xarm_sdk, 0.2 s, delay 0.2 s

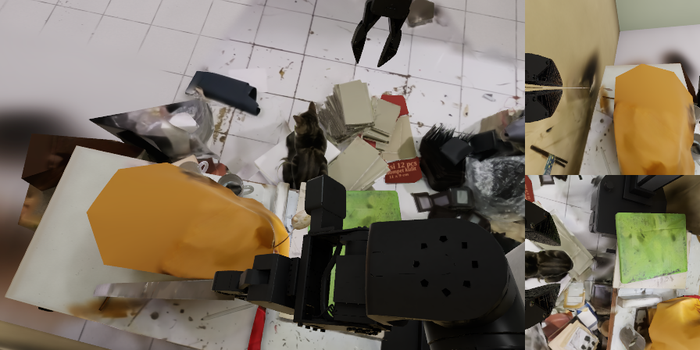R 342 -544 308, 5 48 -87, 99 8 10, 49. L 556 58 478, 66 6 -75, -76 4 -65, 2. Camera 481 103 1050, 7 -38 -92, -98 -19 0
right.set_servo_cartesian([342.2, -544.0, 308.1, 173.3, -28.3, 97.5])
right.set_gripper_position(448)
left.set_servo_cartesian([555.5, 57.8, 478.5, -139.0, 3.8, -89.4])
left.set_gripper_position(18)

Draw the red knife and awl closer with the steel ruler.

right.set_servo_cartesian([342.3, -544.0, 308.2, 173.3, -28.3, 97.5])
right.set_gripper_position(456)
left.set_servo_cartesian([562.3, 59.5, 471.2, -136.8, 4.1, -89.1])
left.set_gripper_position(0)
